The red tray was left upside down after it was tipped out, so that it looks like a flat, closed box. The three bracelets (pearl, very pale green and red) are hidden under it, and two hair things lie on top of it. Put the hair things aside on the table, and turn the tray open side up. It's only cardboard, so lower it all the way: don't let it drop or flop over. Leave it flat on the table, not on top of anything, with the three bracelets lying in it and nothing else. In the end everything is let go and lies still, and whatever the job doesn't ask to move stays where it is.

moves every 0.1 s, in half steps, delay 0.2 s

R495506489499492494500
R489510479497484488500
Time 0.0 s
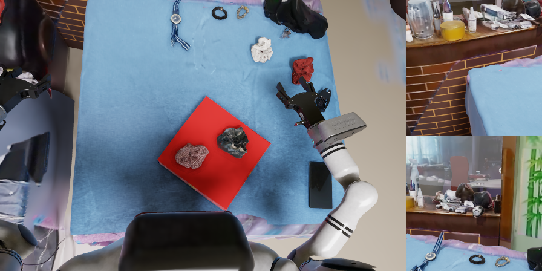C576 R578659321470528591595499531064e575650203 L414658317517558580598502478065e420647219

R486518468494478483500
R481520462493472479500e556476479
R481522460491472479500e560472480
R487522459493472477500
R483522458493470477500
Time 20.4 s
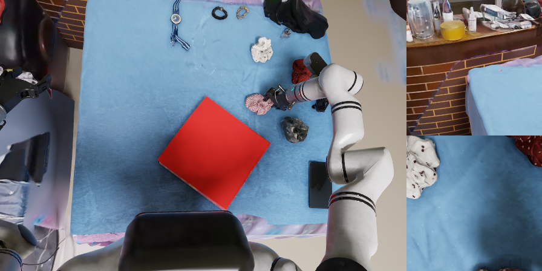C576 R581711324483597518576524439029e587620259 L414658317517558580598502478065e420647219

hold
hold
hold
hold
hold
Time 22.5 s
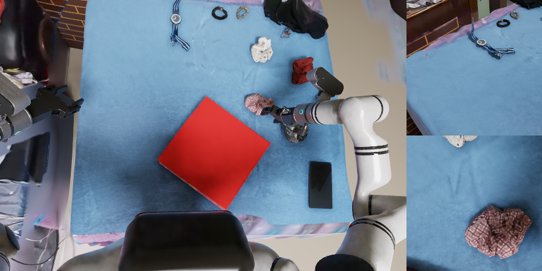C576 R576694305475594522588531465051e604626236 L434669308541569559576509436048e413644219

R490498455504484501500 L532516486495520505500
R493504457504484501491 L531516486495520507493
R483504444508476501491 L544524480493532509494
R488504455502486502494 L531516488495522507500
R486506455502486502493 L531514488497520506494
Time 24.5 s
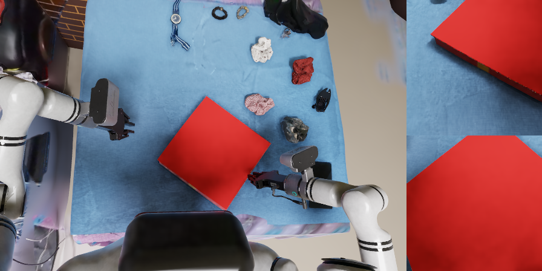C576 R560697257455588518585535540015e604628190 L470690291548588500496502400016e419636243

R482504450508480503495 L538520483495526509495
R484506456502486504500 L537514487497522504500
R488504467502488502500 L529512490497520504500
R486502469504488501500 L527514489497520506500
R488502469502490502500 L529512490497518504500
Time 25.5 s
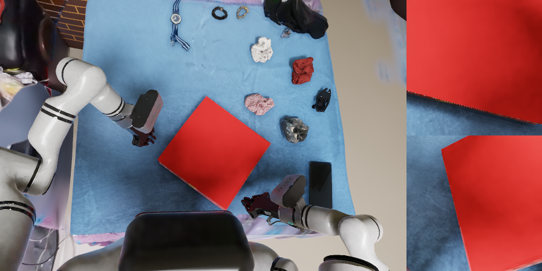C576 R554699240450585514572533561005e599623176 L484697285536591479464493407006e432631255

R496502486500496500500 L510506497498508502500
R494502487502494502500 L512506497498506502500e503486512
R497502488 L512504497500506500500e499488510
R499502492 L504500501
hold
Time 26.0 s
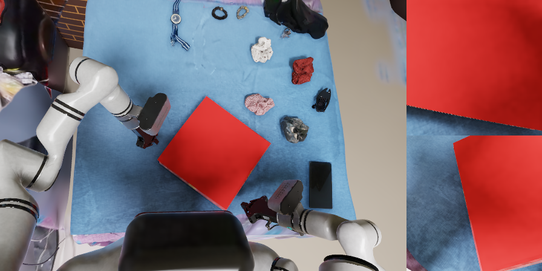C576 R553699236449585513569532565000e597622174 L487699283533591476459491409000e434629257

hold
hold
R498524500500498498500 L502522500
R496548500501496494500 L502546500
R495550505 L501554496
R495542505 L503546494
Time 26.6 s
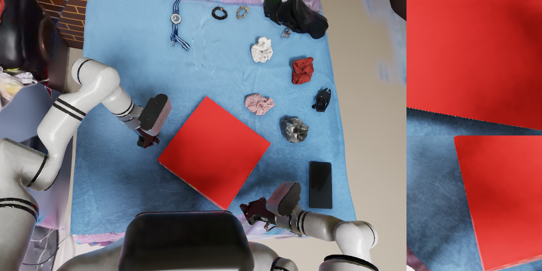C576 R552703235450586512569531565000e596623174 L487702284533591477458492410000e435629257

R497534504 L503536494
R499522504 L501522496
R493512509 L507514493
R487506512 L513510490
R485504512 L515508488e496498500
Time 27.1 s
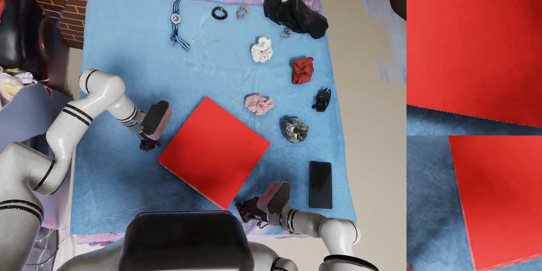C576 R551712236451586512569530566000e593628175 L488711283533591476458492410000e437631255

R493502507 L509504493e492494503
R493500507 L506500497
R491500509 L509498495
R487500510 L511500493
R487500508 L511502491
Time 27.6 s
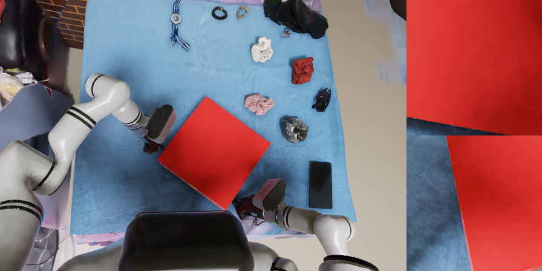C576 R549713238451586512569530565000e592630177 L490712281533591476458492410000e437631255

R491498507 L507502491
R497498504 L503502496
R496498502 Le495494505
R496498502 Le495494505
R496498502
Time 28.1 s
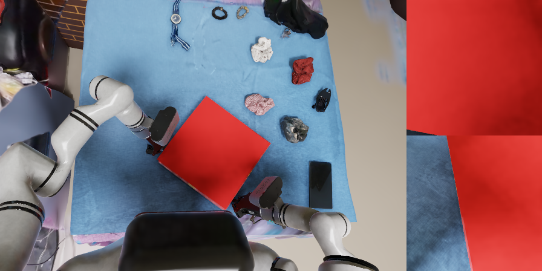C576 R547713239451586512569530566000e592631178 L492712280533591477458492410000e437632255

R498498502
R498498502
hold
hold
hold
hold
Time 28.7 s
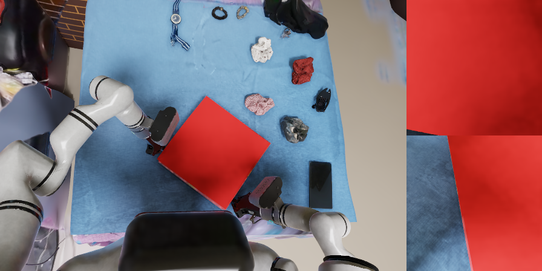C576 R547713239451586512569530566000e592631178 L492712280533592477458492410000e436631255

R497498504 L503498496
R493498507 L507498493
R493498505 L505498495
R493498505 L505500495
R493498505 L505500495
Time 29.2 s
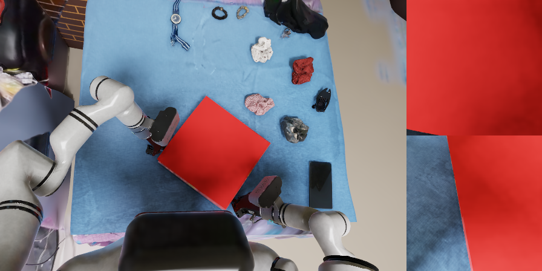C576 R547713239452587511569530566000e592631178 L492712280532592477458492409000e436631255

R493498505 L505498495
R493498505 L505498495
R493498505 L505500495
R493498505 L505500495
R495498505 L505498495
R495498505 L505498495
R493498505 L505498495
R493498505 L505498495
R493498505 L505500495
R493498505 L505500495
R493480509497500506500 L510480497
R493460511493502509500 L514460496501500496500
R498434518491502511500 L519432506507500491500
R499414520492500515500 L519418510507500489500
R506408530496498513500 L526410517508502485500
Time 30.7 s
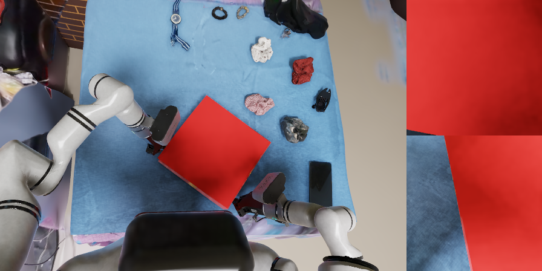C576 R548708240449586508569535563000e596631182 L492707280533592479459494409000e435630256

R510410535499498508500 L531408522510504485500
R515412542503498506500 L538410530510502485500
R520416548506500503500 L542412533510502483500
R527420555510500499500 L547416540510504483500
R530424559514500496500 L550420544510504483500
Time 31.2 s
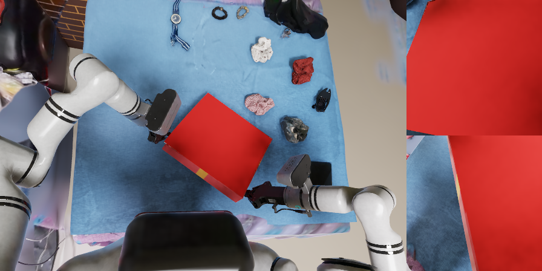C576 R552686247444583504567542561000e608624192 L497686288542590488459506409000e431625259

R534432564515500494500 L554428548512504482500
R536438566515500492500 L557434549512504482500
R530450559515500492500 L552446542510504485500
R522462550513500494500 L544458533508504487500
R510478531508500499500 L530474512503504492500
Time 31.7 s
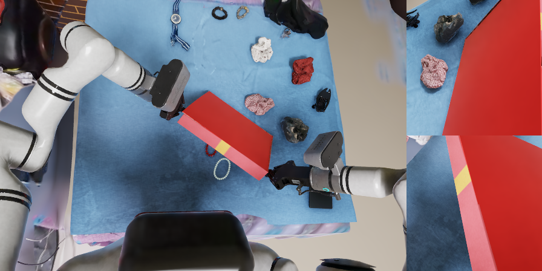C576 R562670261449585512569531565000e616615202 L507669302552585496460521411000e435617265

R498488516 L518486498
R495494509 L515490492
R495494509 L515490492
R495494509 L513490492
R495494509 L513490490
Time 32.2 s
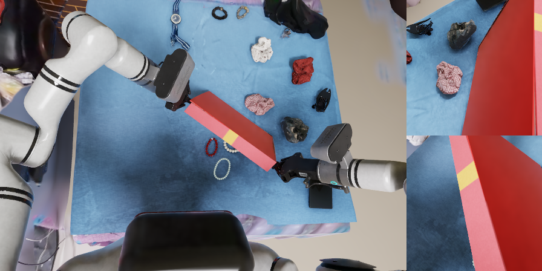C576 R564667264452586515569527567000e617613204 L510666306554584498460524412000e437614266

R495494509 L513490490
R495494511 L513492490
R495494511 L513492490
R495494511 L513492490
R495494509 L513492492
R495494509 L513492492
R495494511 L513492490
R507484527506502499500 L525480509503502492500
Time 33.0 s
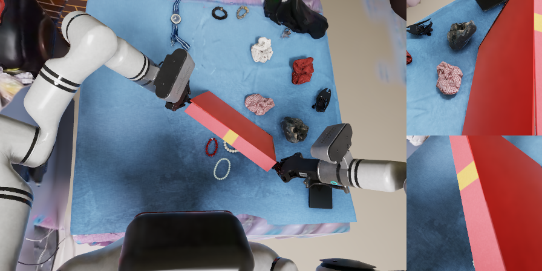C576 R564667264452586515569527567000e617613205 L510666306555584498460524412000e437614267

R520474546512502497500 L540470527505504489500
R532470561515502494500 L549466540508504487500
R535472566515502494500 L554466546508504485500
R532476559515502494500 L549472536506504485500
R532480559515500494500 L551476538508504487500
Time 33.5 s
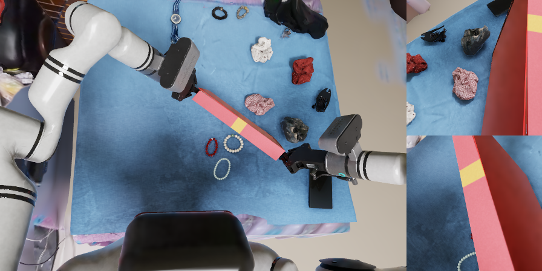C576 R569663272455587520570521568000e618610208 L515662314559581501460531413000e441610268

R536482566515500492500 L554478544510504485500
R529484557511502495500 L549480534508504487500
R522476546510502497500 L539472523510504487500
R520468544510502497500 L539462523514504484500
R506454530510500499500 L523452505505502489500
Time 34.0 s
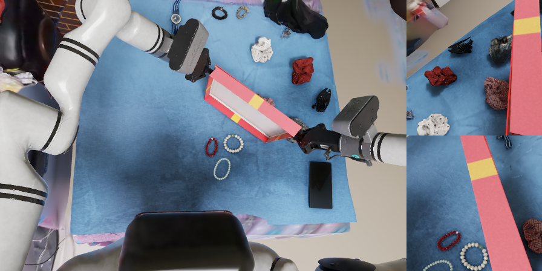C576 R578660283460588528571510570000e619608213 L523659325566575506462541417000e450602270

R492444513508496501500 L506446487494500499500
R470462500504492501500 L480460468488498503500
R455480496504488501500 L460480455487492506500
R458486499504490503500 L463498460491496505500
R458488501504490503500 L463500462492496503500
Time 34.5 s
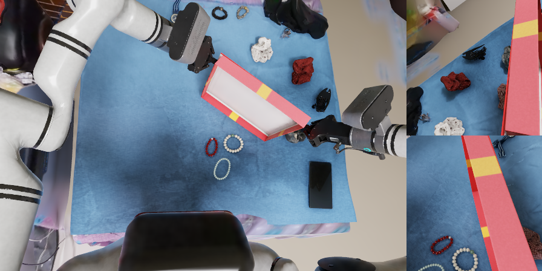C576 R578652286463588530569505572000e620603217 L523649326568573510467542415000e447601271

R449490498504488503500 L456496457492490503500
R445490497504486503500 L450500454492490503500
R443490497504486503500 L450500454492492501500
R441490497505486505500 L448498454492490501500
R443490499505486505500 L450496456492490501500
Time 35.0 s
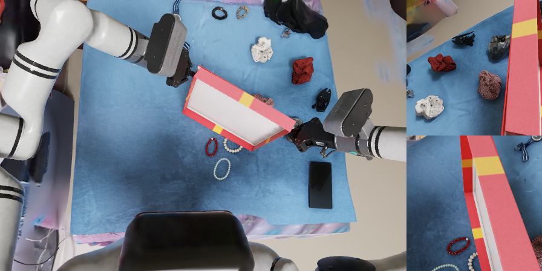C576 R569652283461588526562504579000e620603220 L509650316563577511474534410000e433610268

R443490499502488504500 L452496456492490501500e467524480
R441488497504488503500 L450494454492490501500e469524478
R441488499505486505500 L452498456492490501500
R439490500505486505500 L452498456492490501500
R439490498505488505500 L452496456492490501500
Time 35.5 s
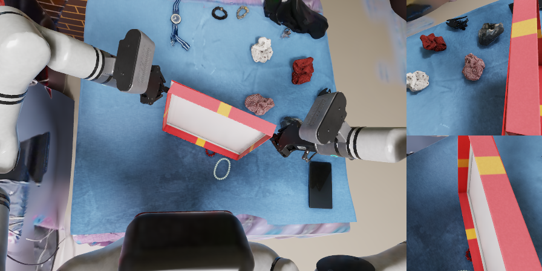C576 R558652280459589522553504585000e619603225 L495650307559580512482527405000e423616263

R439488500505488505500 L454494455492490499500
R439488500504488503500 L454496455492490499500
R437488500504486503500 L452496456490490499500
R437490500505486505500 L454496457492490499500
R436490500505486507500 L454496457492488501500
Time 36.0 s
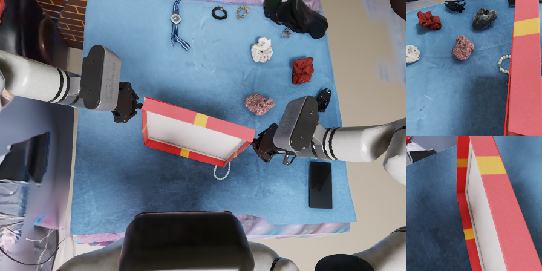C576 R545652276457589516542504591000e616603235 L479651294554583511494517402000e412619255

R433488498503486506500 L452496456492488501500e449492460
R433488498503488506500 L454496457492490499500e444488457
R433488498503486506500 L455494459492488497500
R431488495503486506500 L455494459494486497500
R431488497503488508500 L454496457494488499500
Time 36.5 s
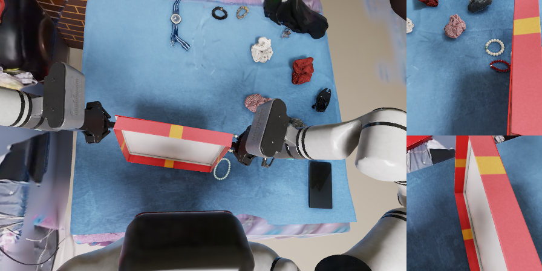C576 R532652273456589510530504595000e610603246 L465651283551586510505508400000e401618245

R429488497505486507500 L454496457492488499500e452480441
R427488495505486505500 L452496458492488497500e449472434
R437488498505488507500 L464496470494490497500
R452502502505492507500 L478508483496492499500
R459514507503494506500 L484520488498494498500
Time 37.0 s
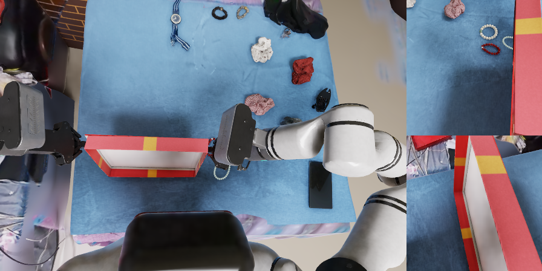C576 R519652271456590506519503598000e601603257 L451651271549587509517500401000e391615232

R465522510503496506500 L494530501e492506469
R476528519503500508500 L504534514e497510478
R480522537503502508500 L507526539506498497500
R482516553503502506500 L509518555508498497500
R481516561505502505500 L510518563506500499500
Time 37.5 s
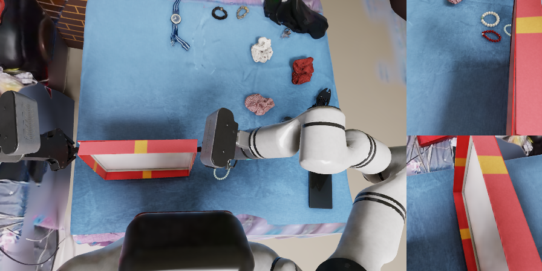C576 R514659273456589506514500599000e597607259 L446658271547588509521498402000e389616226

R482516565505502505500 L510518565506502499500
R483514557504500503500 L510514561506502499500
R483518557504500503500 L509520559506502499500
R483524561506500503500 L510526565508502499500
R483524557506500503500 L511524559508500499500
